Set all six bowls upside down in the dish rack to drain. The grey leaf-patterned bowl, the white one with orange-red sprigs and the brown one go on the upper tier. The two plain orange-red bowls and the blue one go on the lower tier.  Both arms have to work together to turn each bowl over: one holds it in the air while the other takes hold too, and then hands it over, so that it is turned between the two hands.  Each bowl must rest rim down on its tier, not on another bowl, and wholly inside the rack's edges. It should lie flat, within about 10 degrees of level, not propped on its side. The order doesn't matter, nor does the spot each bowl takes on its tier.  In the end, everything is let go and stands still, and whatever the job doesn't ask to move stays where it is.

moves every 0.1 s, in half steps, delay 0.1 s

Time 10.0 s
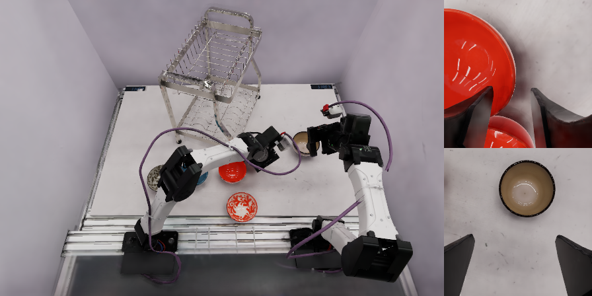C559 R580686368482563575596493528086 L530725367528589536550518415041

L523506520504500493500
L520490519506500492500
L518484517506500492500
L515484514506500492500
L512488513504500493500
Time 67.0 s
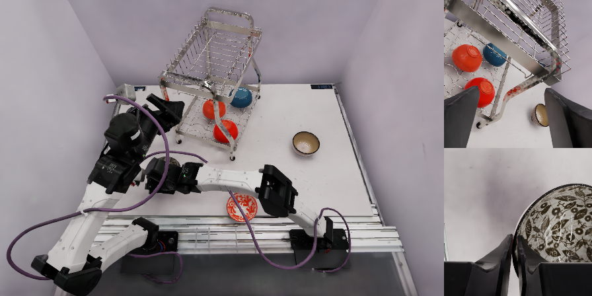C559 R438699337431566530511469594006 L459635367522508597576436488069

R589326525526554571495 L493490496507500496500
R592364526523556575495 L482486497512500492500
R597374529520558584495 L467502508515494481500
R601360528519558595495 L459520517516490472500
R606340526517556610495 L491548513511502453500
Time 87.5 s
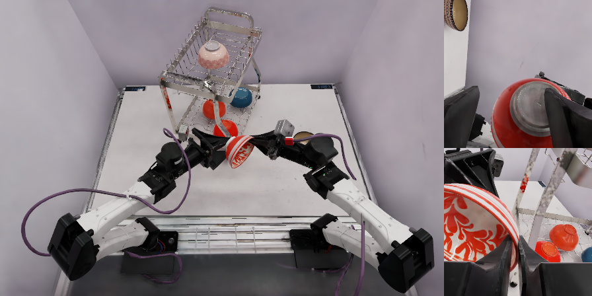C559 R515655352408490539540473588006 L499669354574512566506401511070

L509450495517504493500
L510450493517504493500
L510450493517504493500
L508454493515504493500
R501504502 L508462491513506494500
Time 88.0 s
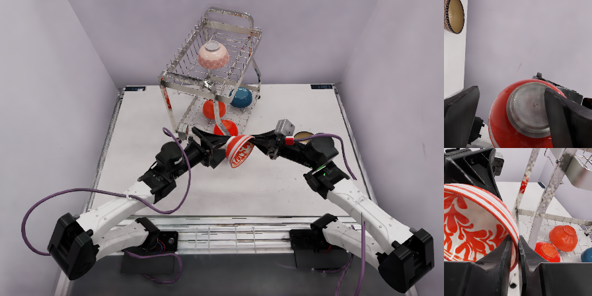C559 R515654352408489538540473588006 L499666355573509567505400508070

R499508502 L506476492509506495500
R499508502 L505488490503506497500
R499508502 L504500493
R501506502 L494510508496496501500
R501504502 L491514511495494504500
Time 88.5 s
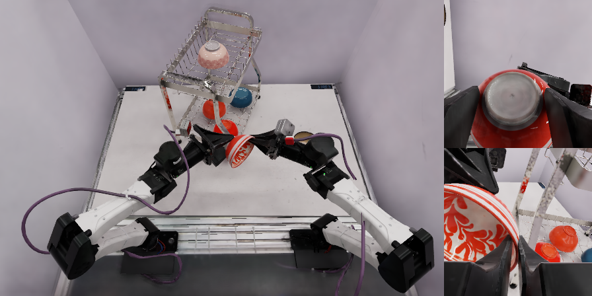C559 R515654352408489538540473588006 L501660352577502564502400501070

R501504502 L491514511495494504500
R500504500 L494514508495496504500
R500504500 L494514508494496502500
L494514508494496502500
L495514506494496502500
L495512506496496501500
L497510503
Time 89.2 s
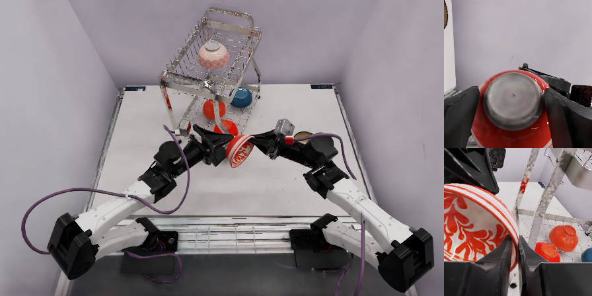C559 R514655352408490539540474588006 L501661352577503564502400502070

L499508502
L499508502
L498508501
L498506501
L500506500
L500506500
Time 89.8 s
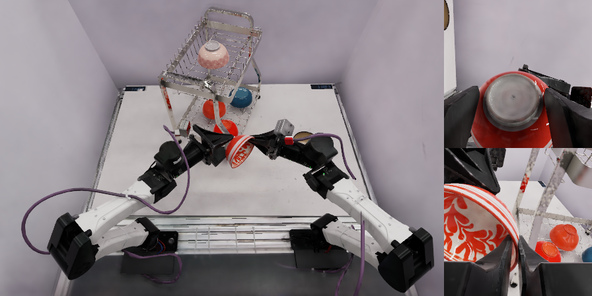C559 R514655352408490539540474588006 L501662353576504565503400503070

hold
hold
hold
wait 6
L500494500500500500495
L500490500501500502495
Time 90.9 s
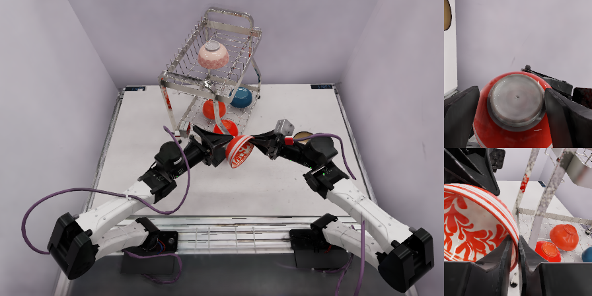C559 R515655352408490539540474588006 L501662353576504565503400503069

L500490500501500502490
L502490499501502502490
R500496500 L501490498501502502490
R500492500 L501492498501502502490
R500492500 L500492500501500502490
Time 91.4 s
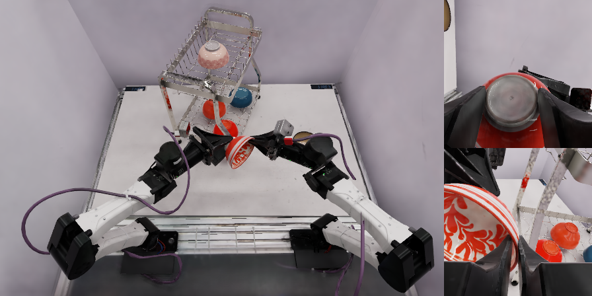C559 R515656352408491539540474588006 L500662353575504566502400503054

R500492500 L502494499501502502490
R500492500 L502494499501502504495
R500494500 L501496498503502503495
L501498498503502503490
L501500498502502501495
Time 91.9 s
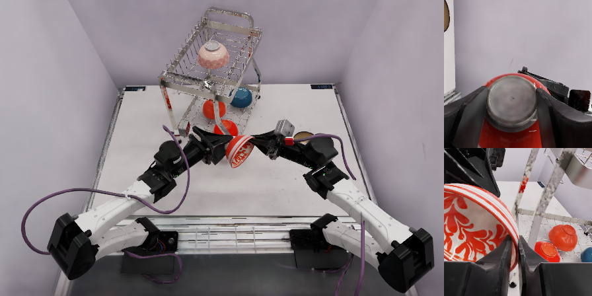C559 R515655352408489539540473588006 L500661353575504566502400503051

L501500498502502501495
L501500498501502502495
R500500500500500500535 L501500498502502501460
R500500500499500498535
R503496495502498499529
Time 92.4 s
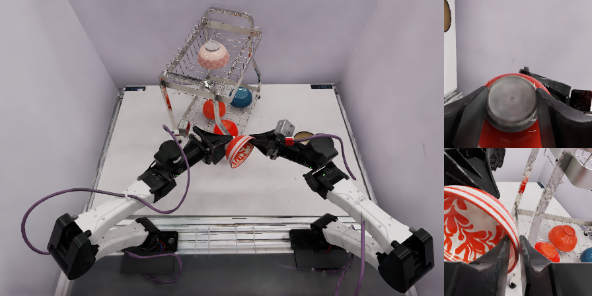C559 R515654352409488539540472587038 L501663353576507565506400504051

R505498490 L500484500502500493490
R520502475499494498500 L490480507503504491490
R534500460500492500500 L481480512501506491490
R563524453491494497500 L462474533501504489490
R582564454476494491500 L453466544500500487490
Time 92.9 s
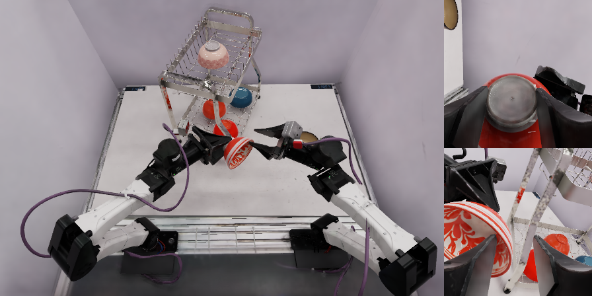C559 R520646348409480537542466584039 L497663355577507564506400504051

R600626490439508485500 L451424551505496482490
R607666521407522485500 L455378550511494474490
R609680548381534493500 L469324541519492467490
R610684552367544503500 L475300533524488463490
R605674547364550513500 L481298535529484470490
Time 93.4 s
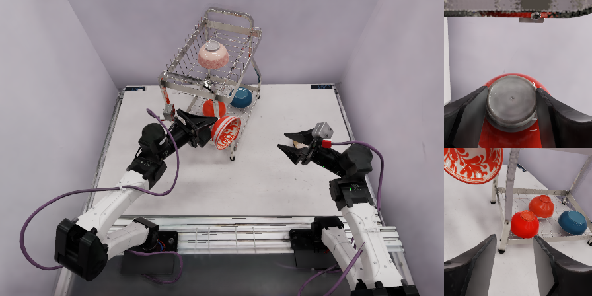C559 R545660353421499561561490579039 L489645366573495569496400496051

R603660548367554516500 L481304541530476474490
R600656545370556513500 L478318563537464491490
R603656542375560509500 L474332579545450503490
R603652535382560499500 L470360601553438530490
R602646527389558492500 L468384614560426551490
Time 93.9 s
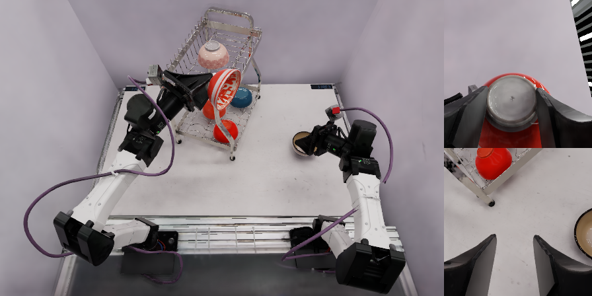C559 R566683369445543572583538541039 L487609376561472574495405468051

R603638521395554484500 L462422622558422572490
R605630516401550478500 L459450619552420589490
R605626514408544472500 L452486609543426606490
R602622511411540469500 L443508601536430617490
R587608503422532472500 L437532586526440624490
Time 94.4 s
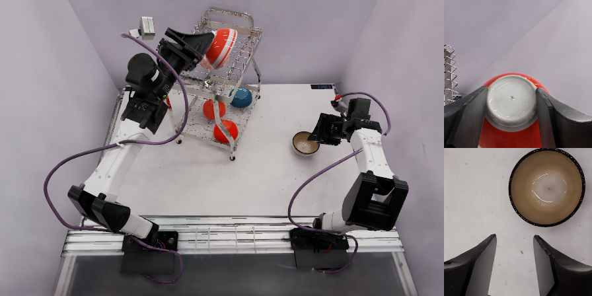C559 R585703382473581552594534495039 L484597397545471584555435448051

R574592496432526475500 L435550574516448627490
R549570483447518485500 L442552556510460614490
R530552476459512490500 L446548542505468599490
R512536465468508497500 L458534526503478572490
R502526460473506500500 L465516517503484549490
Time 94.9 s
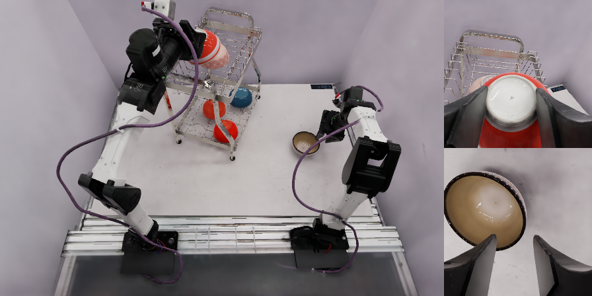C559 R596713388489593535596519479039 L476605408540491591591489459051

R498522459478504503500 L473502508504488528490
R493524458478504505500 L478492503504490513490
R493524458478502505500 L482486501506492505490
R491524459479502506500 L485482500504492501490
R492522461481502506500 L485478500506492498490
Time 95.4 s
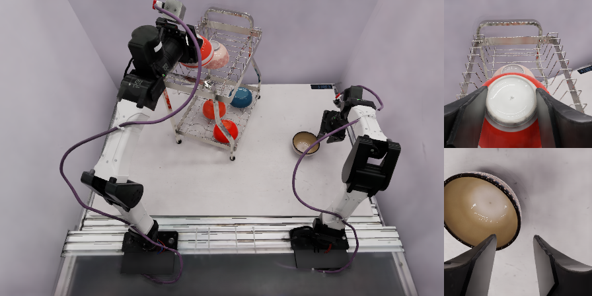C559 R597713388490594533596518477039 L475608408539498592592501461051

R492520467483502505500 L485476500507492496490
R495516476489502504500 L487480500505494496490
R497512484492500502500 L492484500505496496490
R499508490 L496484499505498496490
R501502498 L498488499
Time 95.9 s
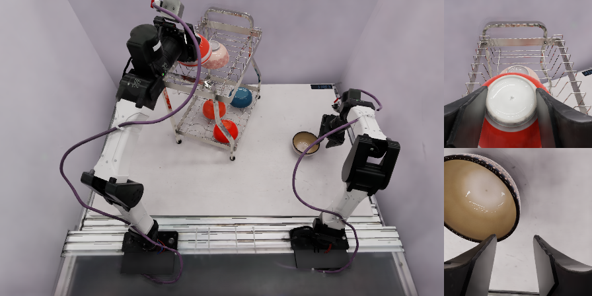C559 R596716383488596526595518475039 L473606409536497593593502464051

L499488498
L501490498
L501492498
L501496498
hold
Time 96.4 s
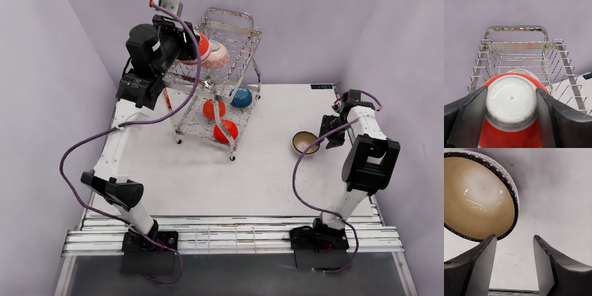C559 R596716383488596525595518475039 L473605409536495593593502464051

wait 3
R502510514504500499500 L501512496496502499490
R506522525508500498500 L502524493491502499490
R503546529506500498500 L504566501478502505490
R498564526 L505602511465500509490
R495560518500500500500 L507612515460500512490
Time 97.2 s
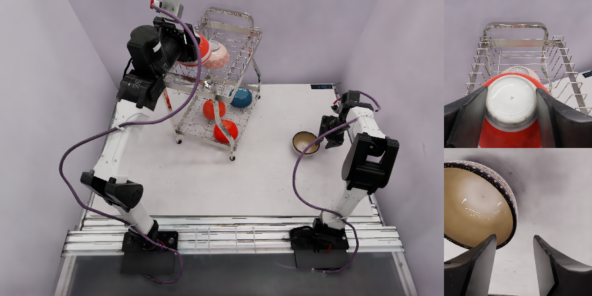C559 R596721385489596526595518475039 L473609409536498593593501464051

R495546516 L507618517458500513490
R495522518 L509614522460500514490
R495508516 L510608526462500514490
R493502512 L511586530471500509490
R494502508 L512558532483500505490
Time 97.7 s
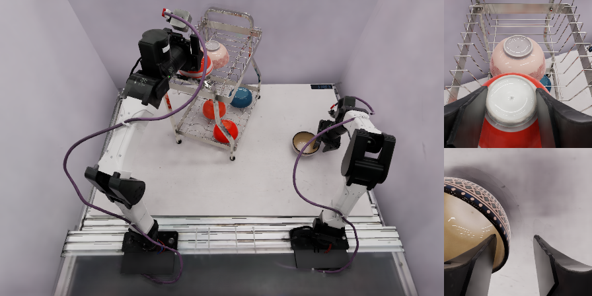C559 R597727386488596526595518475039 L475624413536517592593500464051

R494502506 L513536534492500502490
R493502504 L511522536498500499490
R497500503 L514516540501500498490
L515510543505500496490
L518508545507500496490
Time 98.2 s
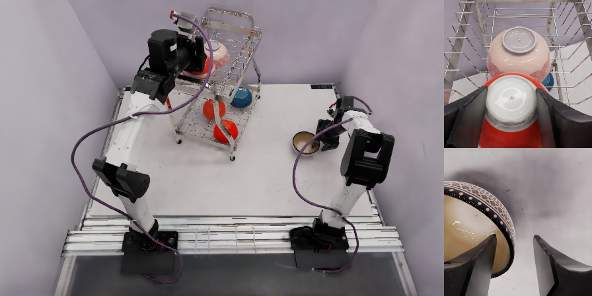C559 R596727387489596527595518475039 L476628418535519592593500464051

L519506547507500496490
L519508549509500495490
L517508549509500495490
L517510547507500496490
L517510547507500496490
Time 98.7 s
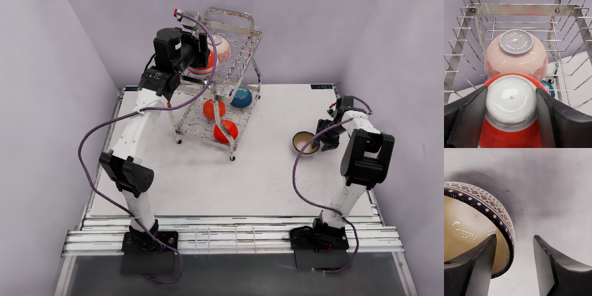C559 R596727387489596527595518475039 L479628425536513593593500464051

L517512549507500496490
L517514549507500496490
L517512547507500496490
L517510547507500496490
L516514545505500496490
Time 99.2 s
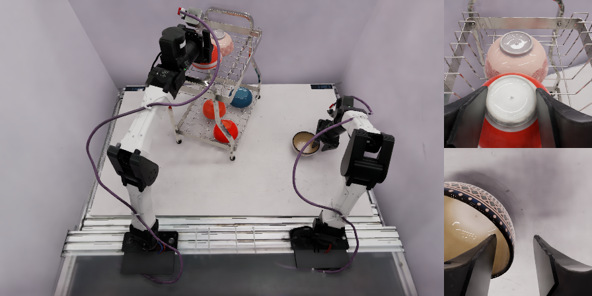C559 R596727387489596527595518475039 L482629432536507593593500464051

L515516541
L511516530
L506516521
L504516513
L503516510
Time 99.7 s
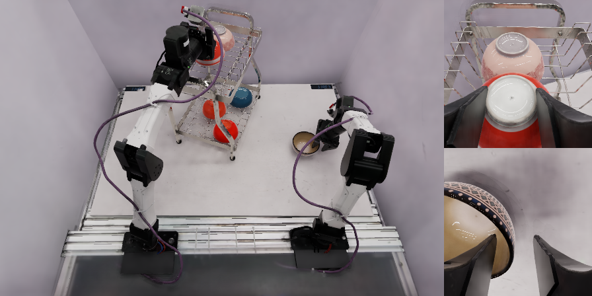C559 R596727387489596527595518475039 L483629436536504593593500464051

L504516511
L503516510
L501516510
L500514506
L499510502
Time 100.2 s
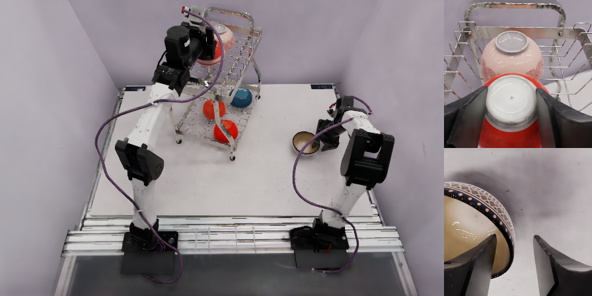C559 R596727387489596527595518475039 L484630437536505593593499464051

L498504499
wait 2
L497490490502500501490
L493480485504500499490
L492480481
L490482476
L492500481497500503490
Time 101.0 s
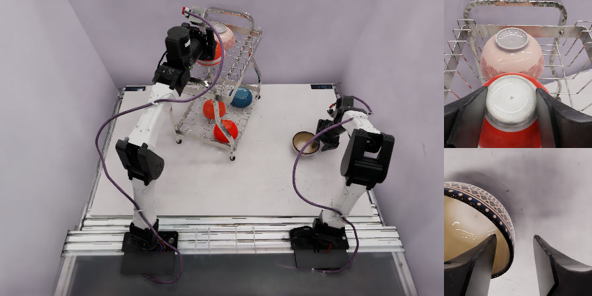C559 R596727387489596527595518475039 L483631437536505593593499464051

L496514487493500504490
L497504490495500504490
L500502494495500504490
L500498494
L501494496
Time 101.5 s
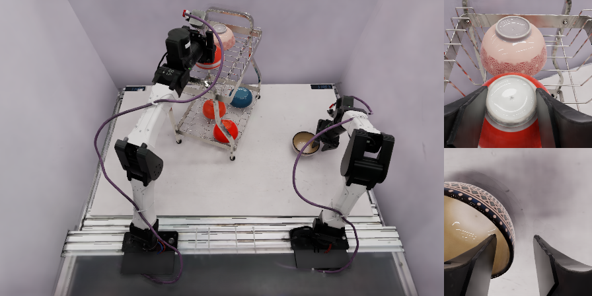C559 R596727387489596527595518475039 L483634437536509593593499464051

L501496496
L503498495
L501498496
L501496496
L503494495
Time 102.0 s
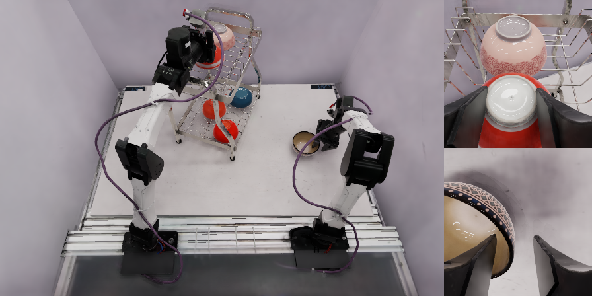C559 R596727387489596527595518475039 L483634437536510593593499464051

L501494498
L501496498
hold
L504502499
hold
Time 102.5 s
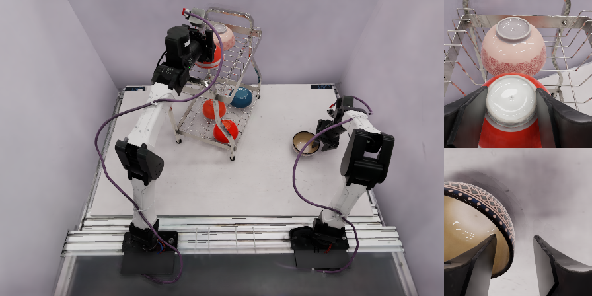C559 R596727386489596526595518475039 L483633437536510593593499464051

hold
hold
R500500500500500500461 L502500499500500500520
R500500500500500500460 L499502498498500501520
R500500500500500500475 L496480489500500500519
